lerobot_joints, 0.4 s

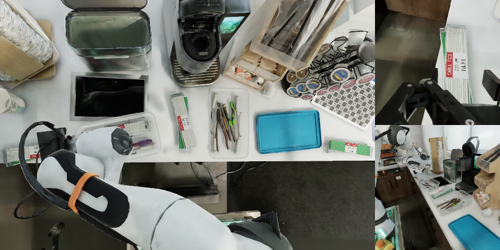R joints -3 27 52 -122 60 159 66, 407 529 100, -10 75 -66, 99 15 2, 62. Camera 447 205 891, 6 -16 -98, -2 -99 16
{"j1.pos": -3.3, "j2.pos": 27.5, "j3.pos": 52.3, "j4.pos": -121.9, "j5.pos": 59.9, "j6.pos": 159.4, "j7.pos": 66.4, "grip.pos": 71}

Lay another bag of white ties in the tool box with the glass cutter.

{"j1.pos": 0.6, "j2.pos": 32.6, "j3.pos": 50.8, "j4.pos": -118.1, "j5.pos": 59.6, "j6.pos": 163.4, "j7.pos": 67.4, "grip.pos": 71}
